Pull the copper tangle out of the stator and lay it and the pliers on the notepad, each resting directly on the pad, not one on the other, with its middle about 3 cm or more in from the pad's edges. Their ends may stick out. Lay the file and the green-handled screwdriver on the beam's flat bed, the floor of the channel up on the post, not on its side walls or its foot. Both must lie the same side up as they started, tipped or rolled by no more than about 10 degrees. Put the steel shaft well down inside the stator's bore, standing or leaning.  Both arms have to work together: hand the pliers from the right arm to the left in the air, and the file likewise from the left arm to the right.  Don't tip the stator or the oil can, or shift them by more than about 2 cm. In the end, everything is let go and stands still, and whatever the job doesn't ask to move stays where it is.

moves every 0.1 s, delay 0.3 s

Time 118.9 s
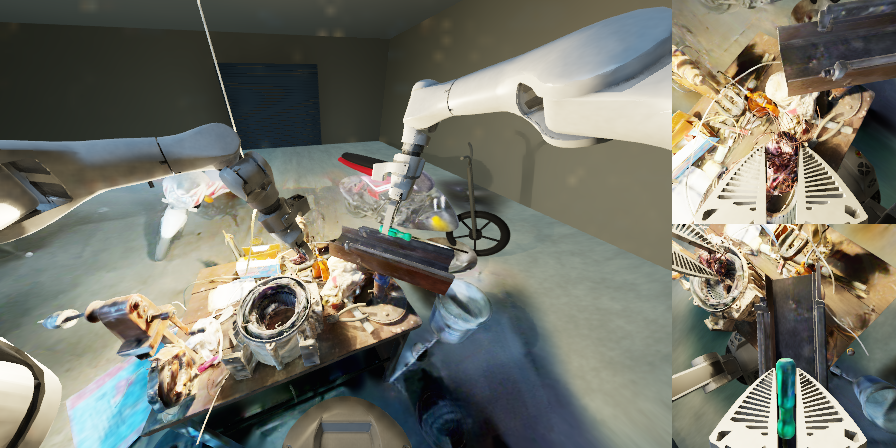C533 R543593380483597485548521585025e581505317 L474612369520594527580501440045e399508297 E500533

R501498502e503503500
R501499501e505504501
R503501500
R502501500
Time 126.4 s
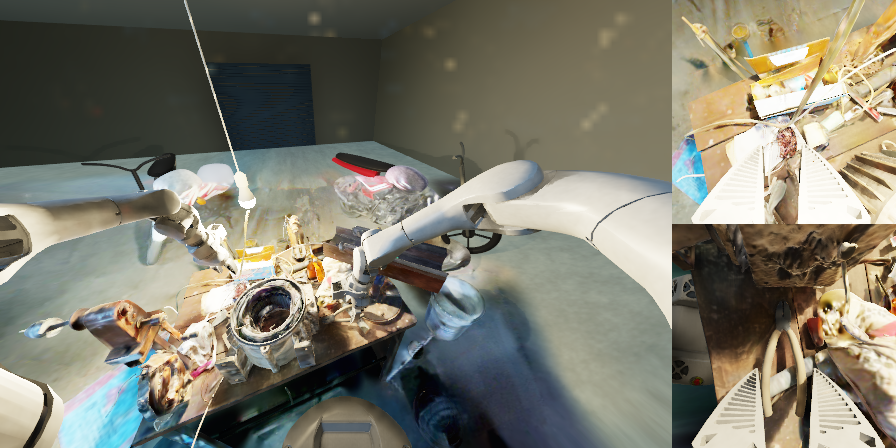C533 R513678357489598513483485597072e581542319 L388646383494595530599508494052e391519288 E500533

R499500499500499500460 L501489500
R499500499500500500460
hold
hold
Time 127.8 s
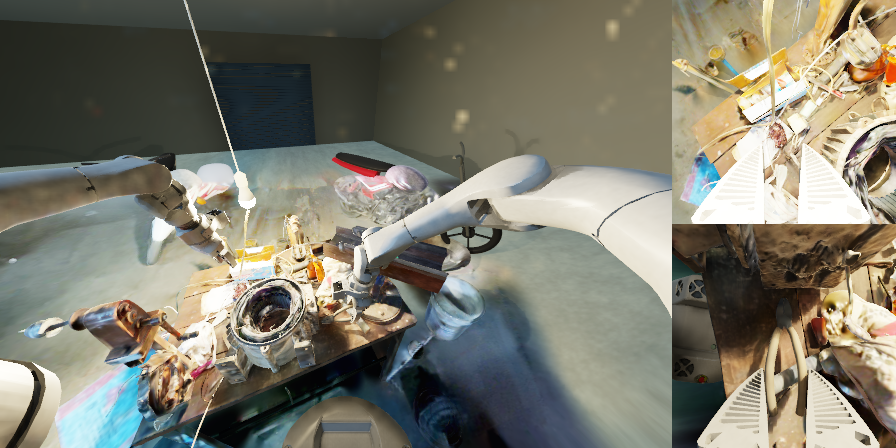C534 R514674354489599512483486597059e583538319 L399628376499596528593511465052e388512281 E500533

R505450500e517473495 L550481483498522499500
R505450500e517475494 L550481483498523499500
R504453501500500501490 L550480483498523499500
R500453501499500503490 L551479485498523499500
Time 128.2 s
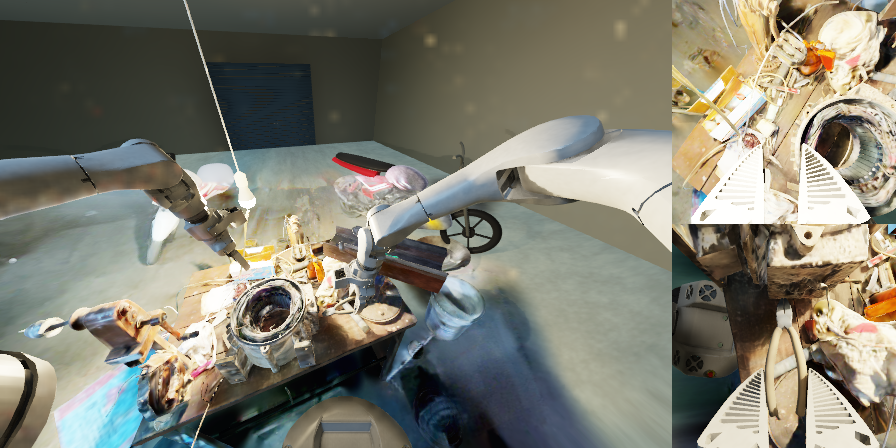C534 R515656352489599512483486598059e588526318 L419621368509597522577508437052e387508279 E500533

R488456502498501507490 L551480485498523499500
R479460502496502511490 L551480484499523499500
R468467503494503516490e519506492 L551480484499523499500e514479513
R461471505492504519490e519517493 L551480484498523499500e517478516
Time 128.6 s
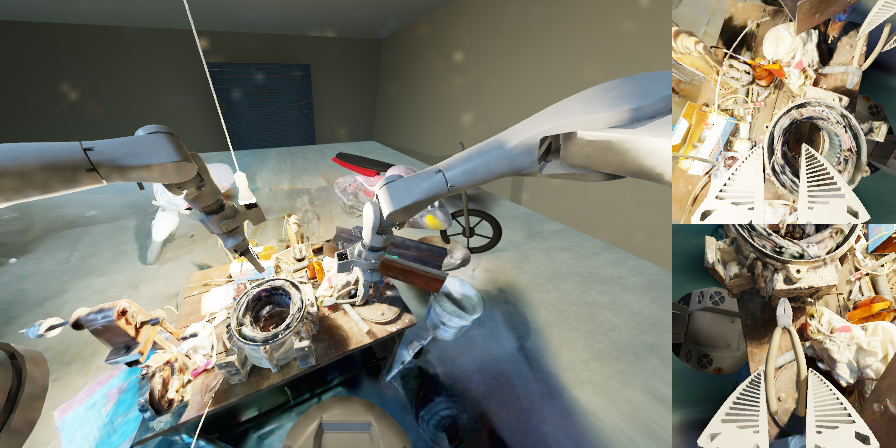C534 R517640351488599511483487598059e593517316 L436615361515598515557504418052e389505280 E500533

R457477505491504521490 L551477487499524499500
R455480504490504522490 L550480484498523500500
R472488502493503514490 L530489490499514500500
R492498501498501505490 L510496499500505500500
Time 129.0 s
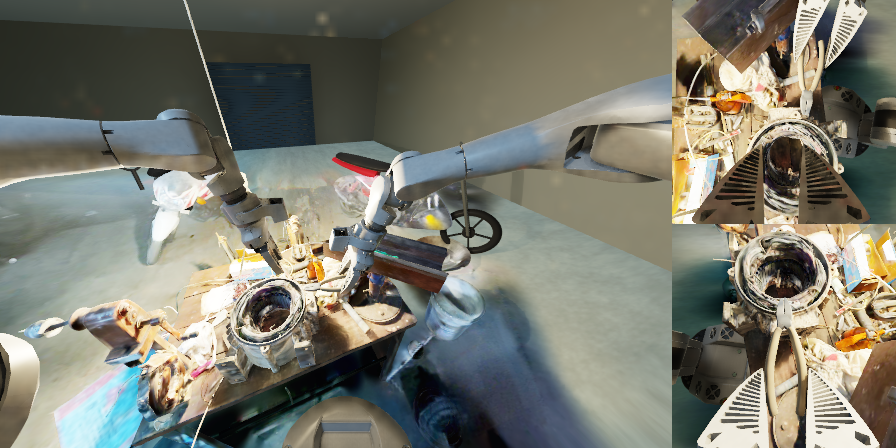C534 R504626351468595503488493599059e599517313 L456608354521598506529500404052e394497285 E500533

hold
R498499500
R499499501
R499499501
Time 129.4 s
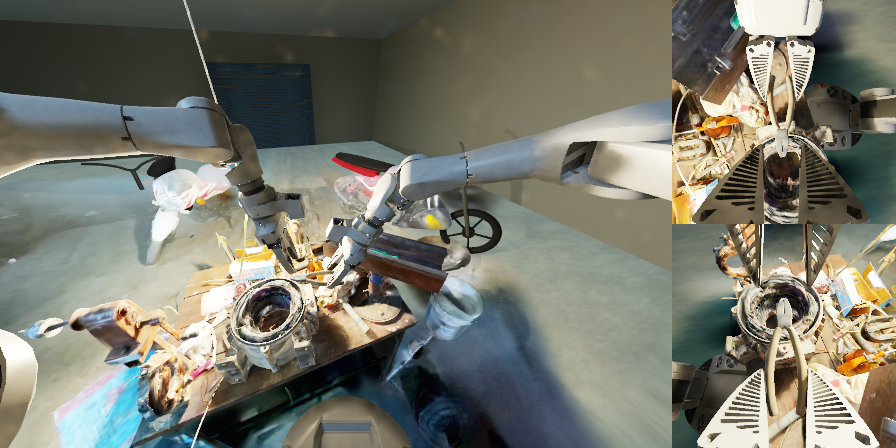C534 R493621352451587496492500600059e602523312 L469602349522598500509498400052e399493290 E500533

R499499501
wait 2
L501513500501499500500
L503526499
L505531495500499499500
L505529495
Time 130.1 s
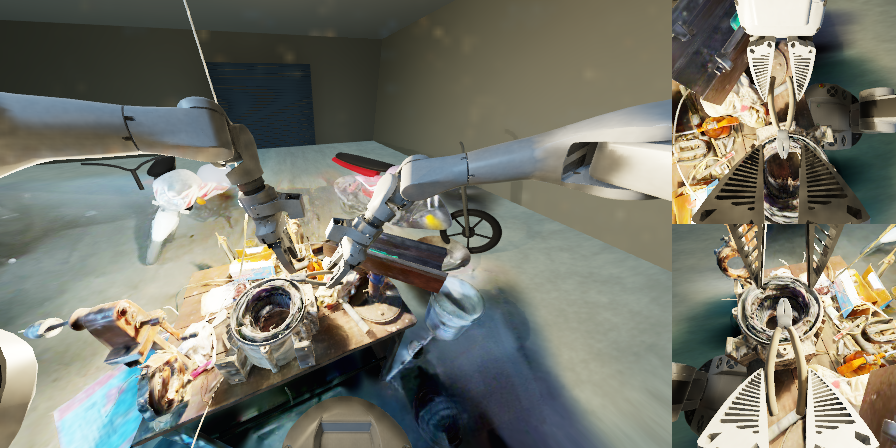C534 R493621352450587496492500600059e602524312 L469603350522598501509499400052e399494290 E500533

L505524495
L505521496
L504515496
L503510497
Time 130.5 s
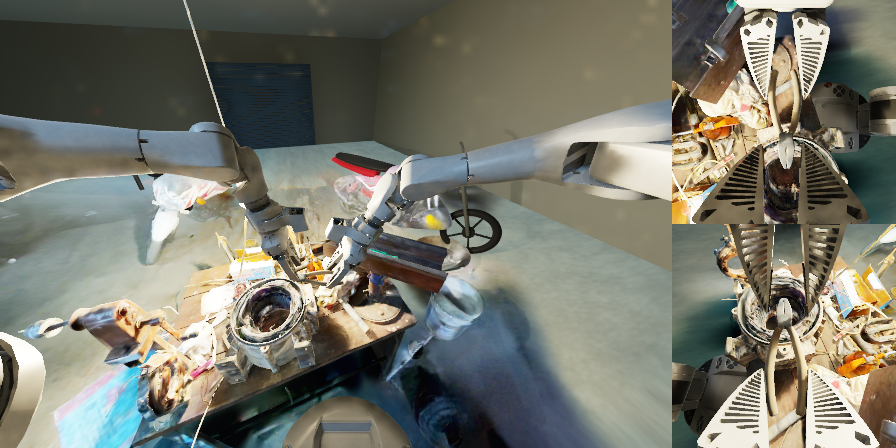C534 R493621352450587496492500600059e602524312 L470613351522598503510501400052e399498292 E500533

L502505498499499500460
L502502497499499500460
L501501498499499500469
L500501500500499500475
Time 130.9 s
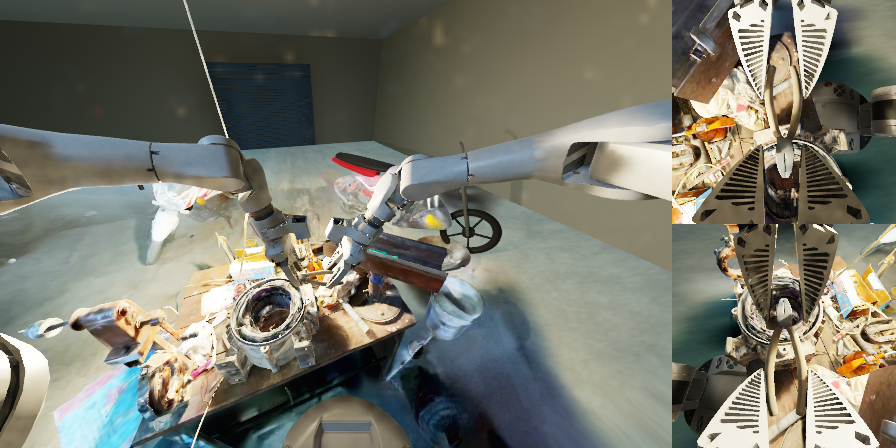C534 R493621352450587496492500600059e602524312 L471618350522598502510500400042e399500294 E500533

L500500499500500500475
L500500499500500500475
hold
hold
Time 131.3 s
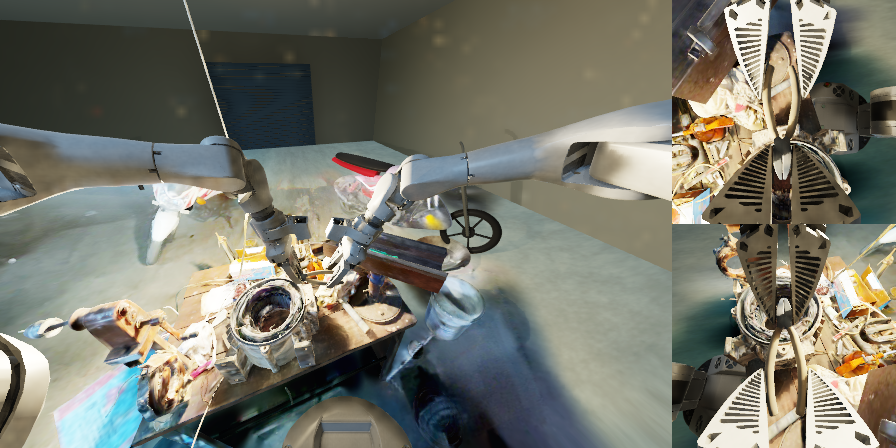C534 R493621352450587497492499600059e602524312 L471619350522598502510500401026e400500295 E500533

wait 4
R500500500500500500522
R500500500500500500522
R500500500500500500520
hold
hold
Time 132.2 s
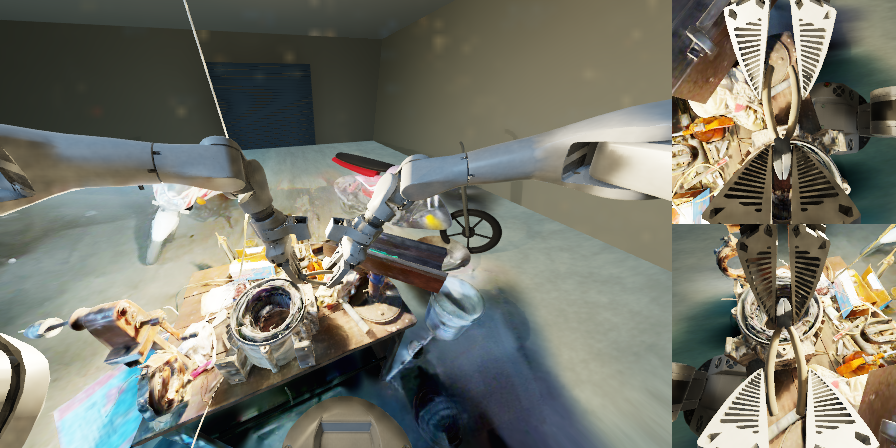C534 R493621352450587496492500600067e602524312 L471619350522598502510500401026e399500294 E500533

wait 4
R509486501500499499500
R519473501501498499500
R523479502504491496475 L479502508500489500490
R524493499505484493475 L457503516500478500490
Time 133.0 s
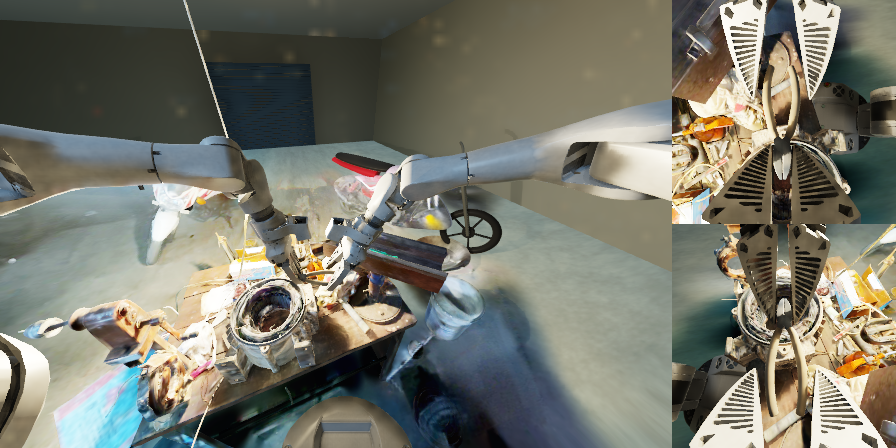C534 R493620351450587496492500600078e603523312 L471619350522598502510500401026e399500294 E500533

R520503494506479491490 L444503520500473501490
R519507493508476490500 L443504519499473501490
R518510492508474490500 L444505518499474501490
R518511491507474490500e490498506 L444505518500474501490
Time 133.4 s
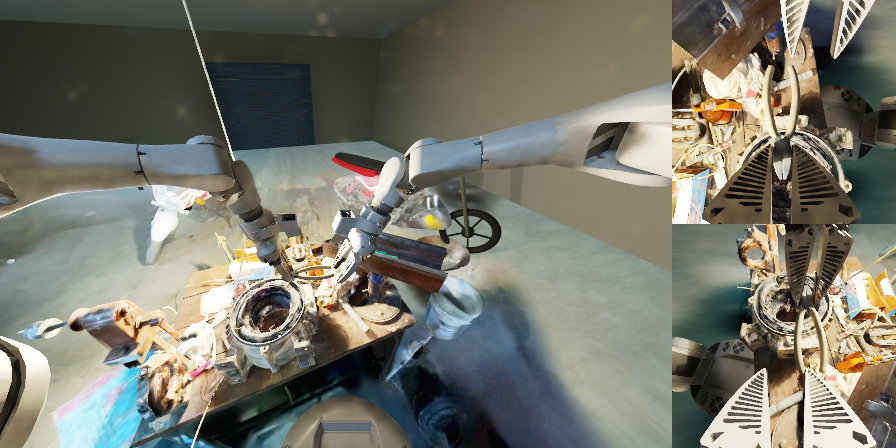C534 R500614350455589492479498598051e604518310 L464619353521598505524500403026e396502291 E500533

R517513491507474490500e491500505 L446508515500473500490
R515515490507474491500 L447511513500472500490
R516518489508474491500 L449515509499472501490
R517518491509474492500 L451518507499472501490
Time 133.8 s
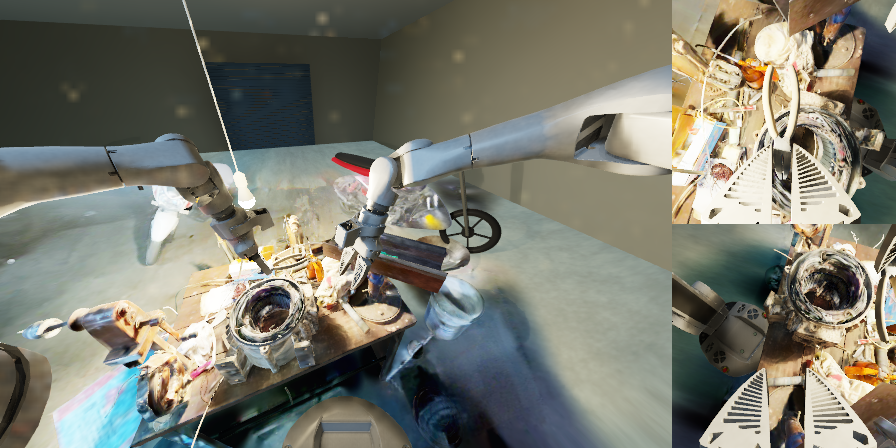C534 R509618346474596489441493581053e600514312 L439620361517598513562500422026e391505285 E500533

R516518492509474493500 L453521505500471500490
R515520493509474494500 L453523504501471500490
R514523495509473495500 L453523505501471500490
R513525495510473496500 L454523505501470501490
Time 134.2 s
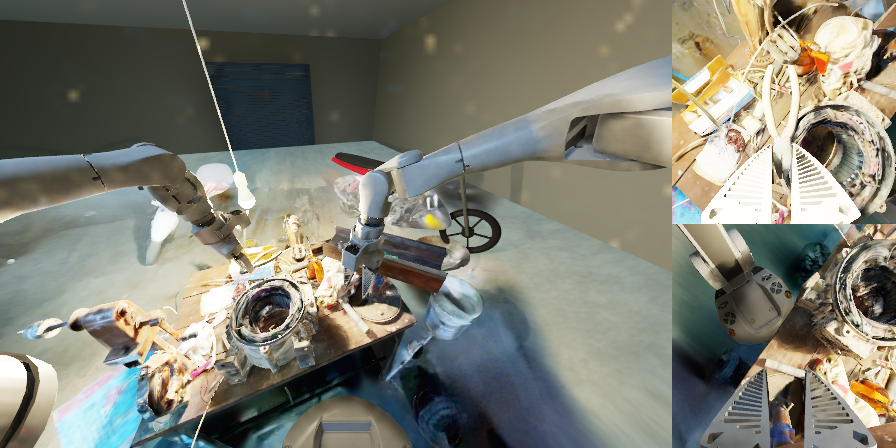C534 R515624343488599493418493557053e598513313 L422625365511598518585500448026e388509282 E500533

R512528496510474498500 L454522506501470501490
R511529496510474499500 L454521506502471500490
R511531497510473500500 L455522506502471500490
R510532497510473501500 L457524505501470501490
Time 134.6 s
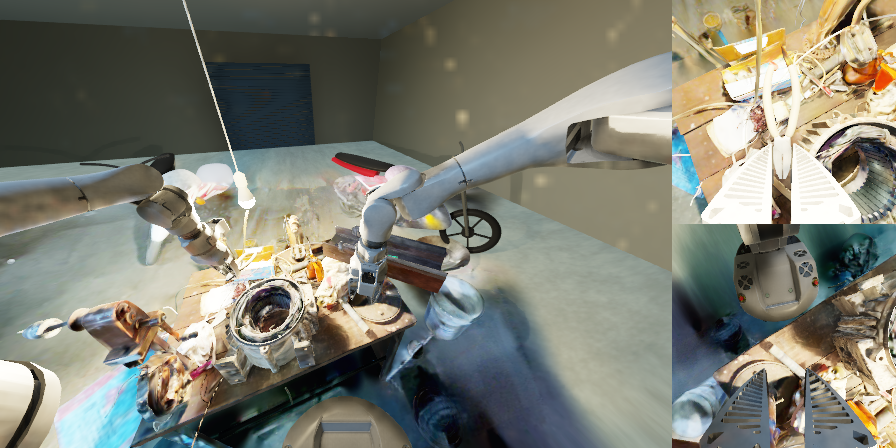C534 R521635341495600506401494516053e598512313 L402635367502597522600500493026e386514279 E500533

R510533497510474501500e513514495 L463529505502471502490
R510534495509474501500e513516495 L470532505502474502490
R511536494509474501500 L478539502502475502490
R511535495509474500500 L484543502503476503490
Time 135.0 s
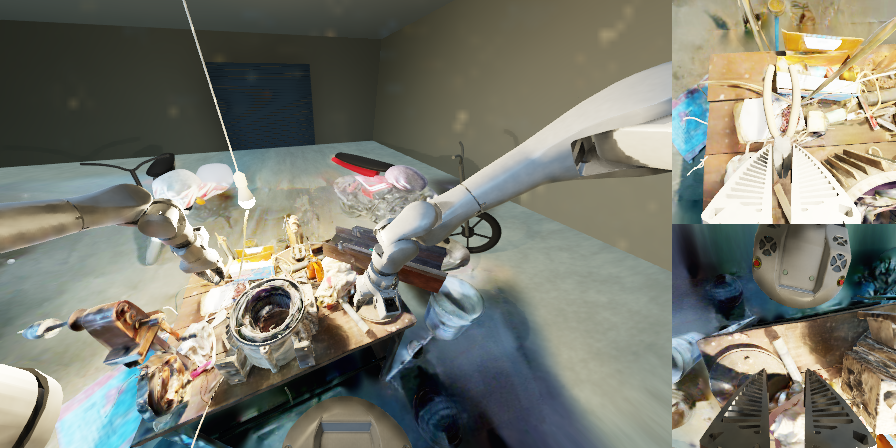C534 R525647342490597520403495476053e601514312 L385644369492597523594500534026e386518280 E500533

R506520496505486500500 L492548500503478503490
R502507498501497500500 L497552499503479504490
L499549499502483504490
L500545498501486503490
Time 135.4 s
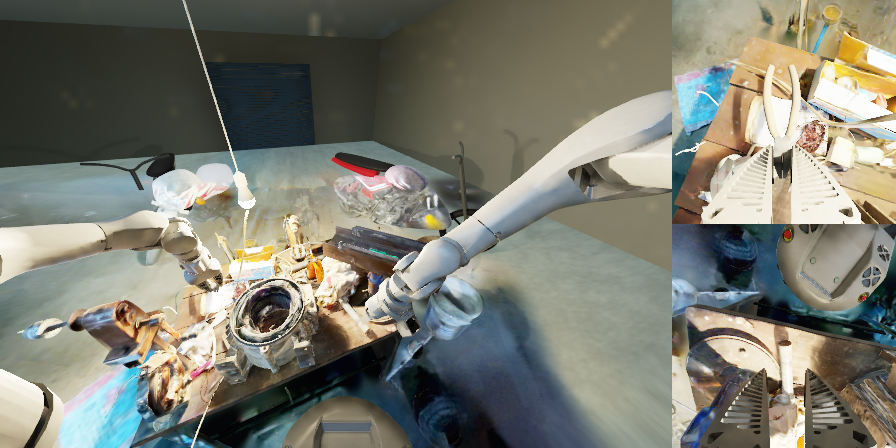C534 R529660341481594527418499443053e605519310 L377659371481596522576500565026e389525285 E500533

L501535499501492502490
L502527500500497501490
L501517500
L500509501
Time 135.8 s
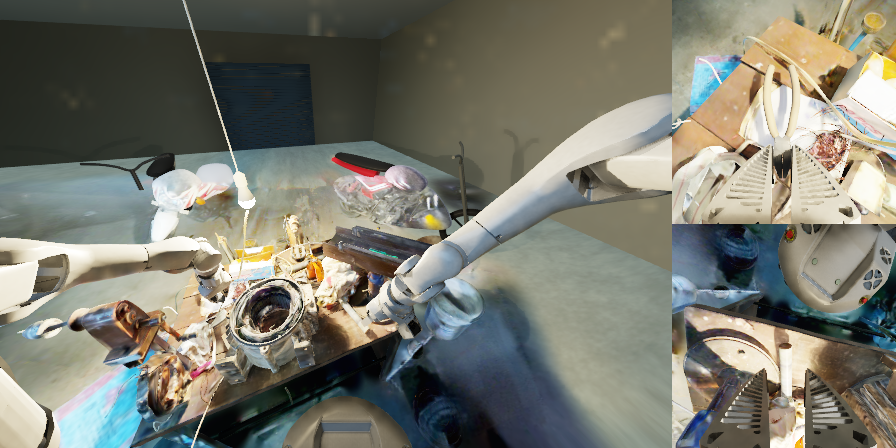C534 R529661340480594527418500442053e605520310 L376677371472594520558500581026e394534294 E500533

L500503501501500500523
L500501501501500500523
L500500501500500500522
hold
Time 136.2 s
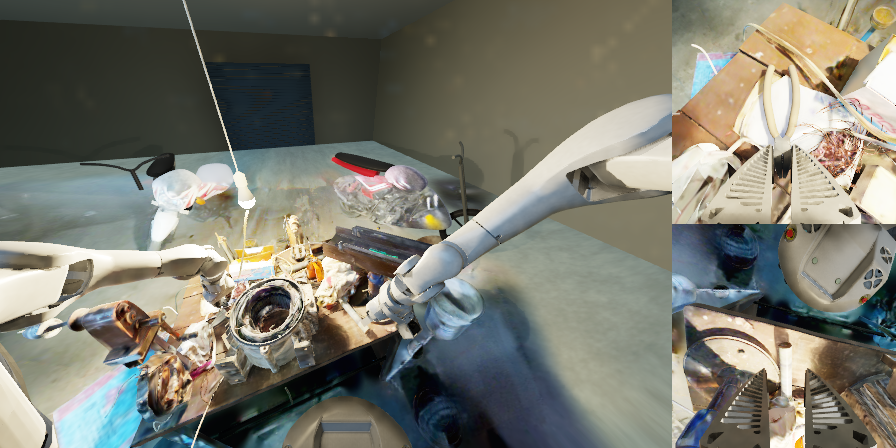C534 R529661341480594527419500442053e605520310 L376683371471594519557501582026e397538296 E500533

hold
hold
hold
hold
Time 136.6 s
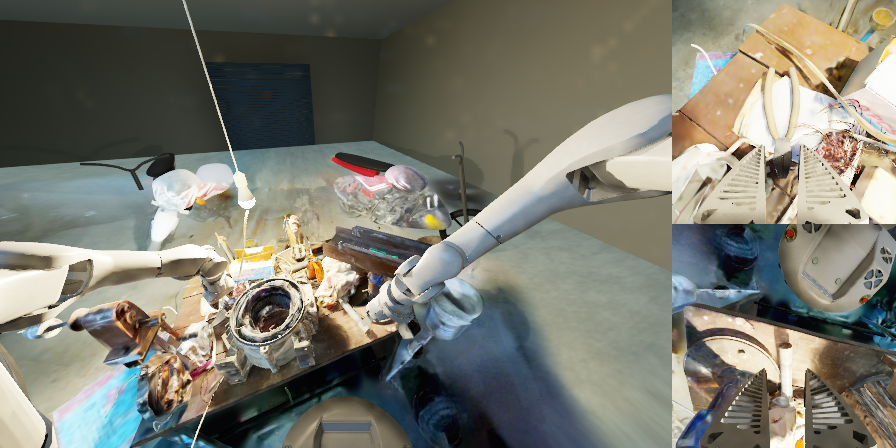C534 R529661341480594527419500442053e605520310 L376683371471594519557500582048e397539296 E500533

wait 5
R498513504500499500500 L500487499499503500500
R495527507 L500473497499506500500
R493533507500498501500 L499467495498514500492
R491532507 L500469491495521499492
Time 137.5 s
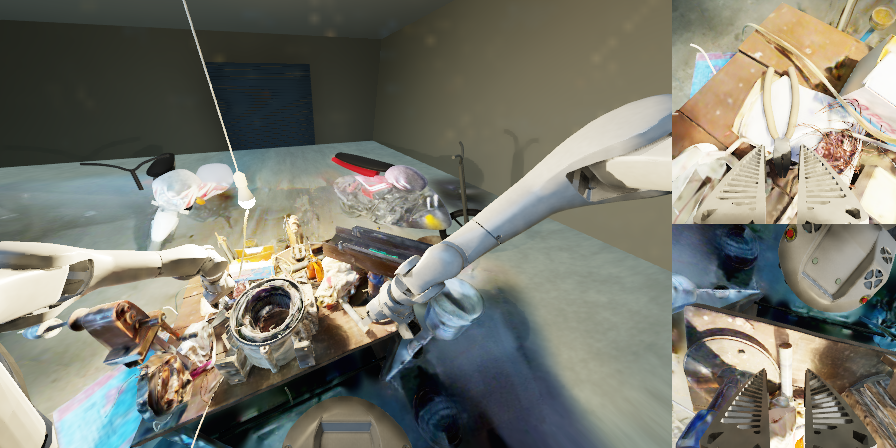C534 R529662341480594527419500442053e605521310 L377682371472594519557501582048e397538296 E500533

R492530507 L501471489494525498500
R491528507500498500500 L501471489494526498500
R491524506 L501473487493527498500
R492521505 L502473486493528498500
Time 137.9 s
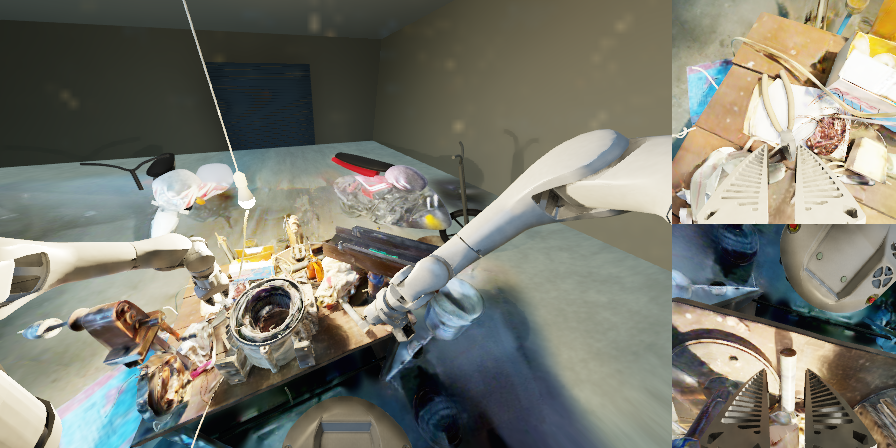C534 R528674345479594527420499440053e601529313 L378672367477596519575505566039e391530290 E500533

R493513502 L501473485493528498500
R495507501 L501473485493528498500
R500500500 L500500500500500500500 B500500500
R500500500 L500500500500500500500
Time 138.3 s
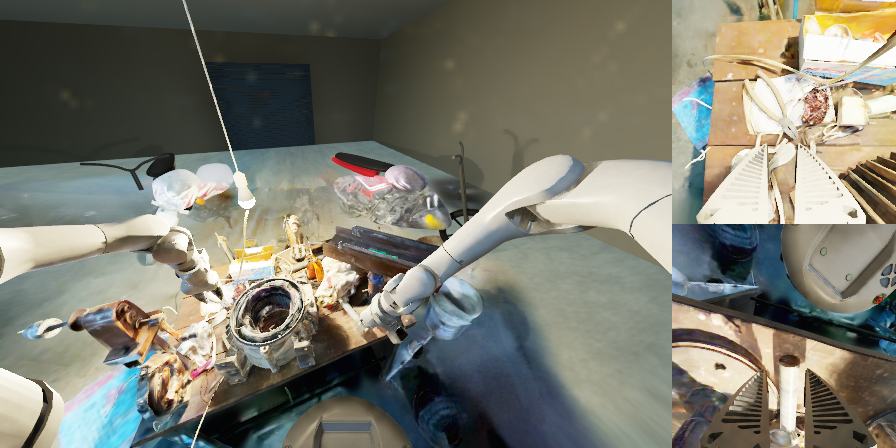C534 R526683346479594527421500439053e597536314 L379662361487598516595507530039e388523285 E500533

R501499503 L498500494498507500500
R500500503 L500496497499504500500
L498498502
L499499502
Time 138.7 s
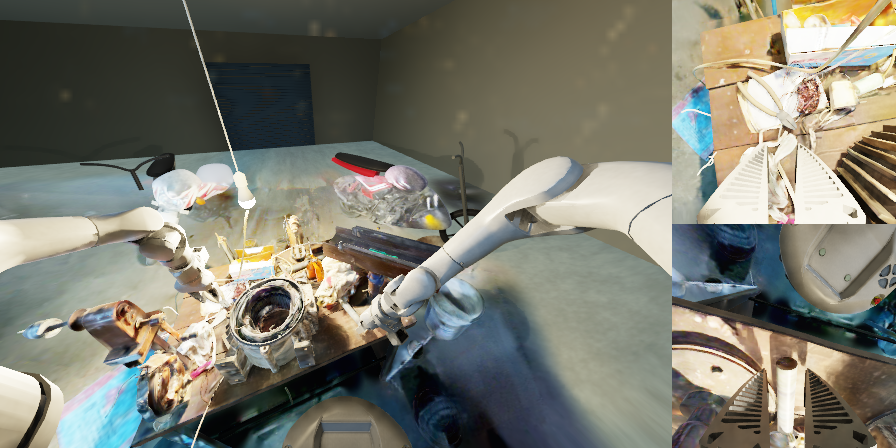C533 R526684346479594527421499439053e597537314 L380659358491599514598507516039e388521284 E500533

L500499502
L500499502
hold
hold
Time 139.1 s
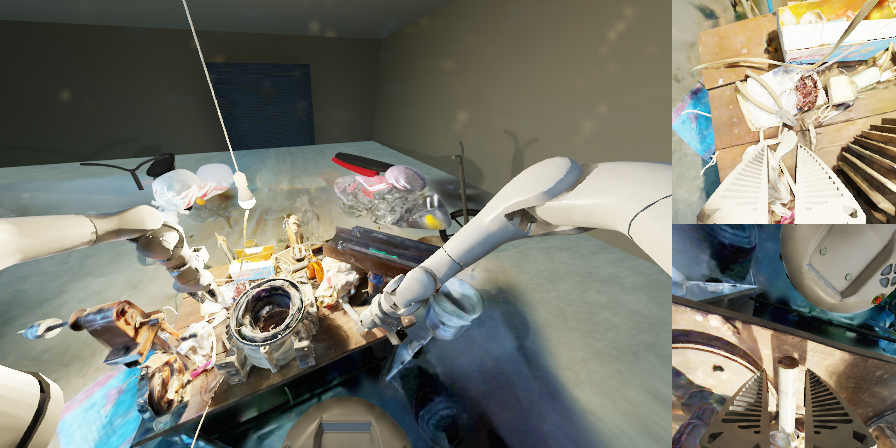C533 R526684347479594527421499439053e597537314 L379658357490599513599508515039e388520284 E500533

hold
hold
R497499501500500500486 L500492495497509499500
R494499502500500500486 L501483490495519499500
R495501502500501500493 L502478488494523499500
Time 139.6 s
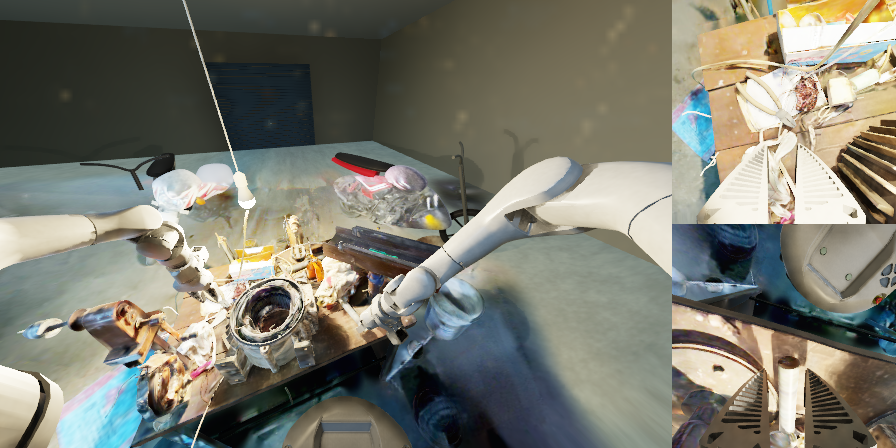C533 R526684347479594527421500439053e596537314 L379658358490599514599507515039e388520283 E500533

R499503500 L504477488494522498500
R500503500 L503478487494522498500
R499503502 L503478488494522498500
R499502501499500500462 L504477489494522498500
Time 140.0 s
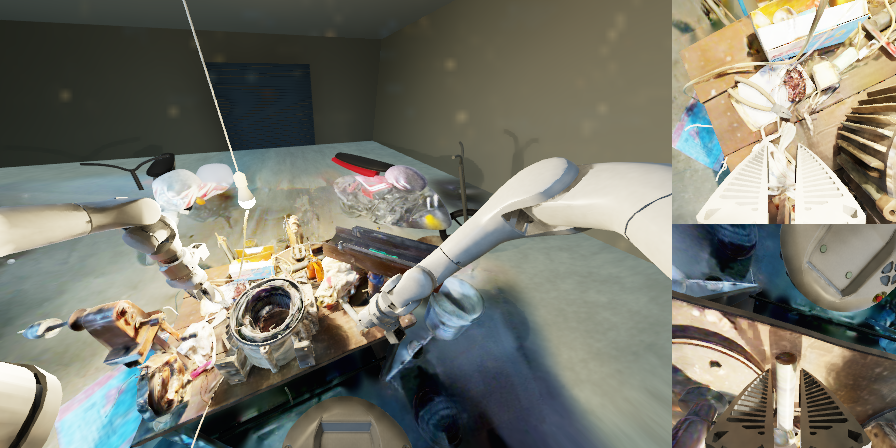C534 R524684347479594527421500439038e596537315 L380652354495599510599507488039e388517282 E500533

R498500500499500500462 L504476490494522498500
R500499499499500500471 L504483498498513499500e502487499
R501499499499501500471 L503491505501504499500e502491500
R500498501500501500471 L502493509
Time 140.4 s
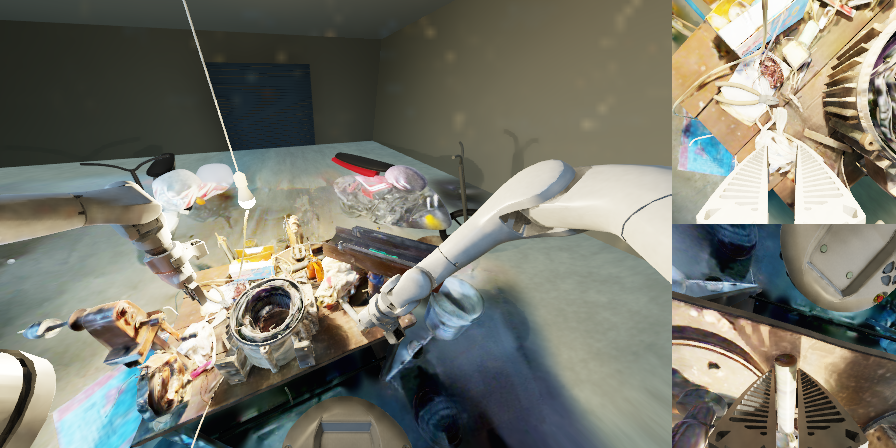C534 R524685348479594527421500439029e595538315 L380644347498600500590501456039e387513281 E500533

L501498503
R500498501
R499498502
R499498502
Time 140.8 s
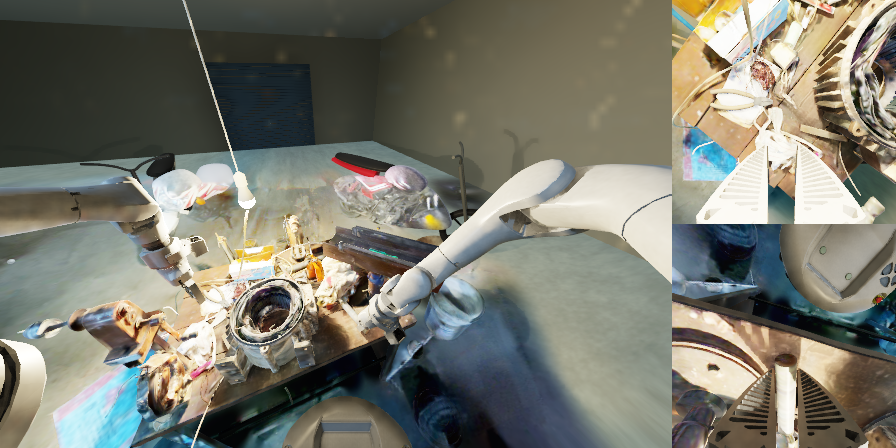C533 R524685347479594527421500439029e595538315 L381641347500600500586500450039e387510280 E500533

R499499502
R499499502
hold
R505494494
R511488486
R514478483
R512469486
R499459493 Le504494504
R489454496 Le504492505
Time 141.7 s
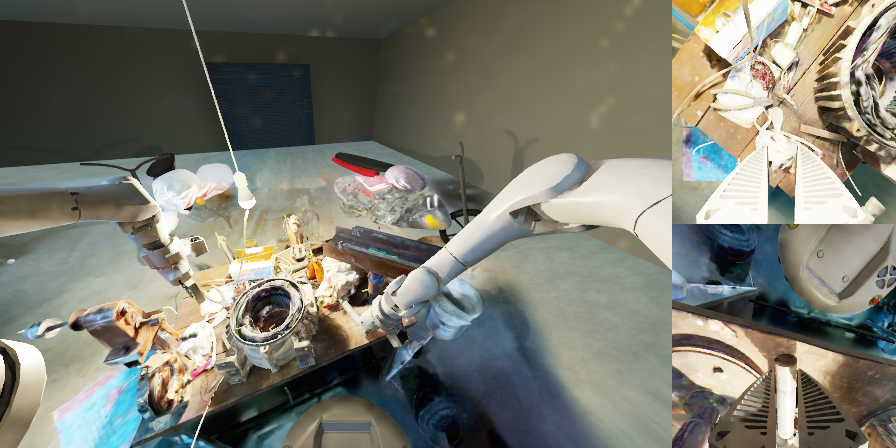C534 R526682344479594527420499440029e598536314 L381641347500600500586500449039e387510280 E500533

R480453498499503500490 L501495507
R477454499497506499490
R478458500494512499490 L500502497
R479463500492517499490 L500502497
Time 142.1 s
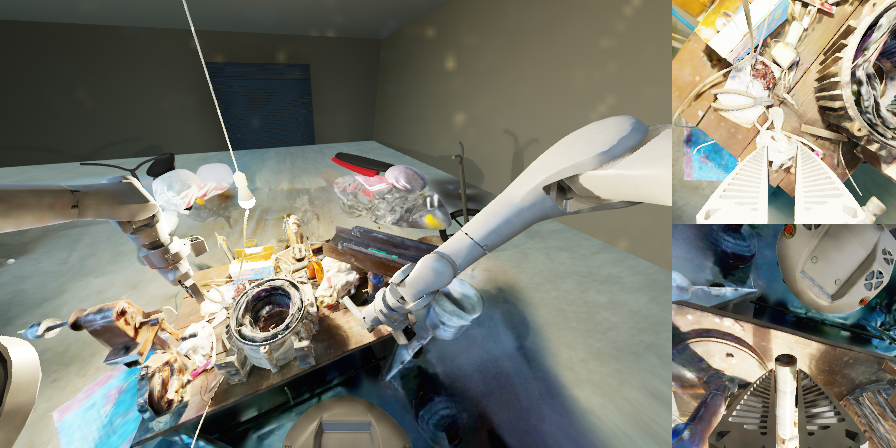C534 R525665339479594527419499441029e601524312 L380641348499600500586501449039e388508281 E500533

R481467501491520499490
R481469502490522499490 Le505492505
R481470502489524499490 L504505500500511499500e503493502
R480470502489526499490e484504507 L508503508503523499500
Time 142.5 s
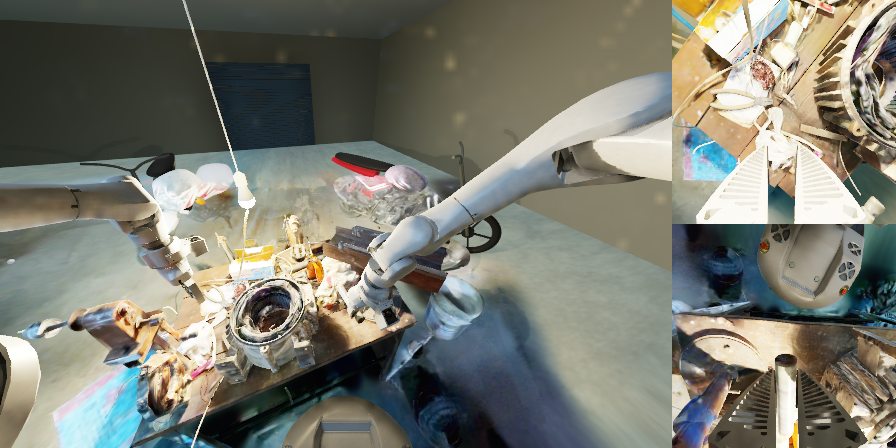C534 R516650339484596522410495456029e597516314 L381641347500600500586500449039e388508281 E500533

R480471503489526499490e483505507 L512511499501528497500
R481474501488526499490 L513512499501528496500
R478474502489526499490 L512512499501528497500
R476475502489526500490 L512513497501528497500
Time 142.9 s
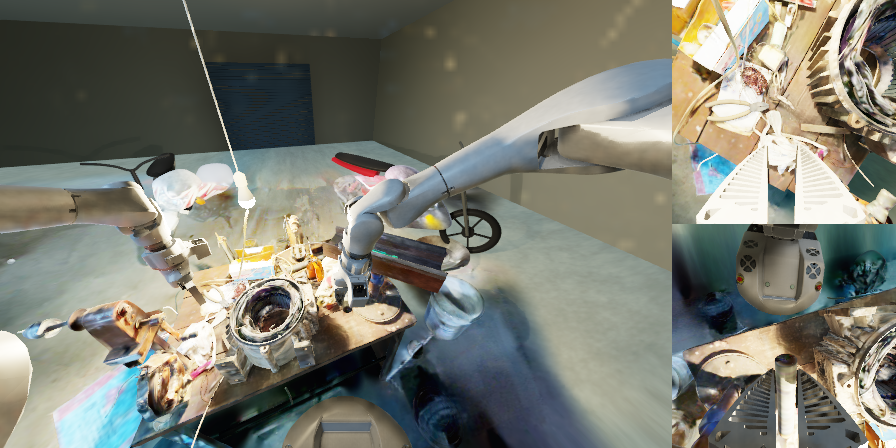C534 R507634339492599509400492497029e590515317 L382643348500600501574500433039e389507281 E500533

R472478501489526502490 L512513496500528496500
R469481503489526503490 L510514495500527496500
R463486503489525506490e481503504 L508515492500527497500
R457490503490525508490e483506503 L507516490499528497500
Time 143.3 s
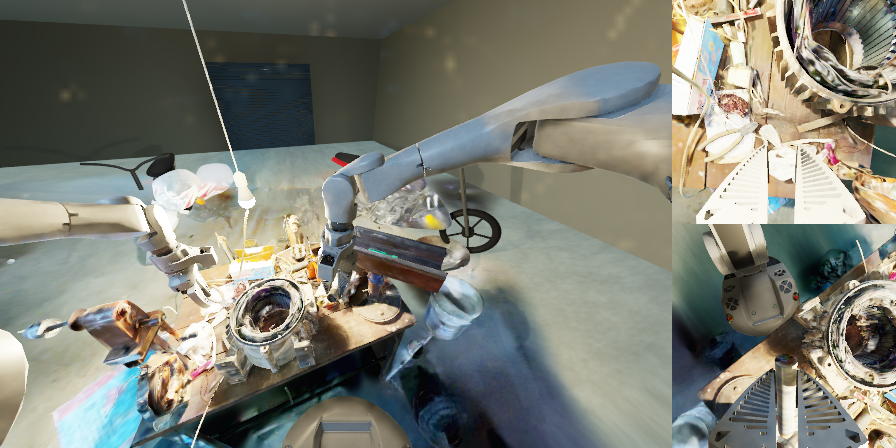C534 R499623339493600496405494531029e583515319 L386647349504600502545500411039e388508280 E500533

R451494504491525510490 L506515489499528497500
R445497503491525512490 L505515487499528497500
R445501502491525512490 L504515487498528497500
R445502502491525513490 L502515486498528497500
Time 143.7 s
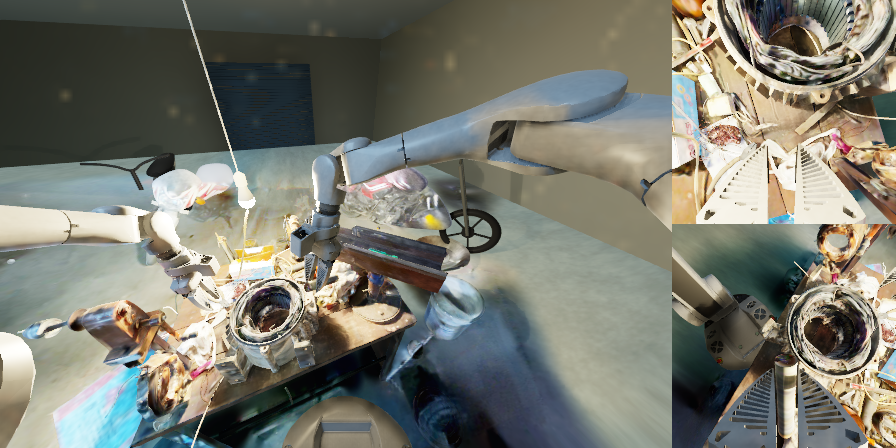C534 R480615340478596485427494568029e575518321 L390651348510600500502500400039e389511283 E500533

R445502502491524513490 L501516484498528497500
R445502501491524512490 L501516483497528497500
R444502500490524512490e483548495 L501515483497528497500
R445503499490524513490e480555491 L500515482497528497500
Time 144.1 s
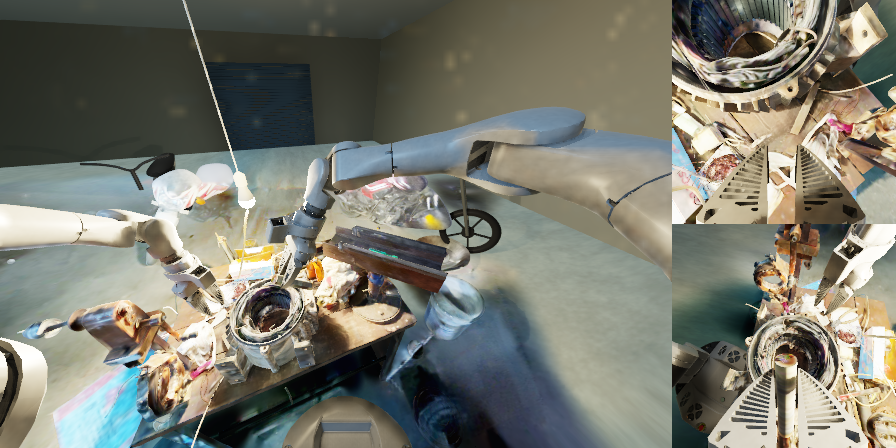C534 R456613343454588487458492590029e571528322 L391656346513599496462501408039e393514290 E500533

R470510495493514507490 L500510485497516498500
R493511491496503501490 L501505490498504499500
R498503496 L499502495
R498501498 L499501496
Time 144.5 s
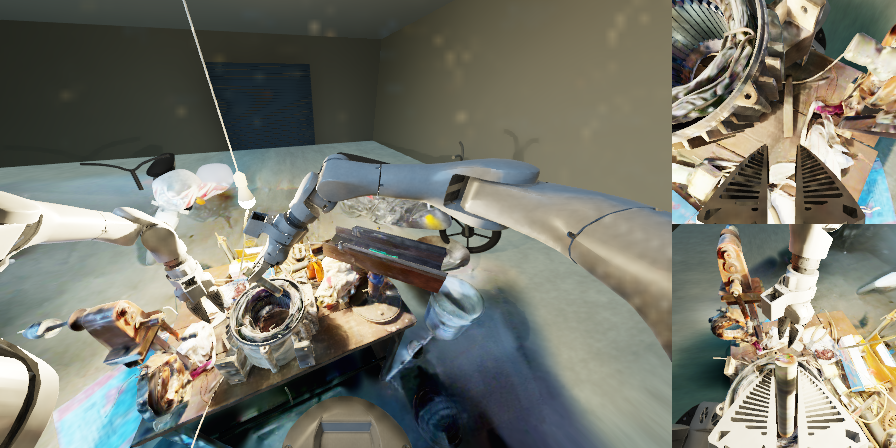C534 R435611345436577496491497600029e565543320 L392661342513599489430502428039e399520299 E500533

R498501497 L498500497
R498500497 L499500498
R498500498
R498500499
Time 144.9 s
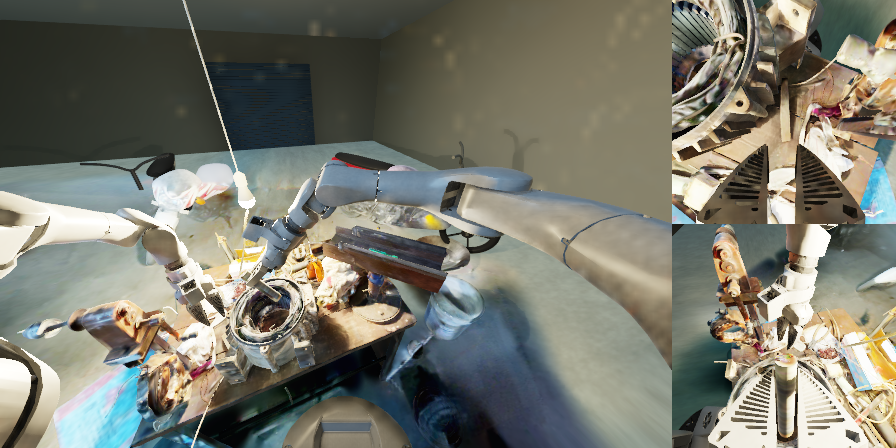C534 R434612344436577495492499600029e564545320 L392662340514598488429502430039e399521300 E500533

hold
hold
hold
hold
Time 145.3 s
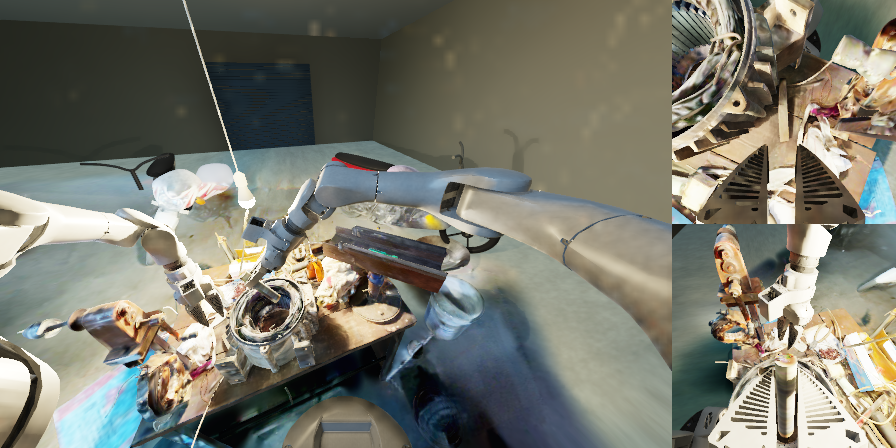C534 R433613343436577495492500600029e564546320 L391662340514598488429501430039e399521300 E500533

R500518500
R500536500
R502547500
R500546500
R500546499 L502514498
R500546499e497530487 L504528496
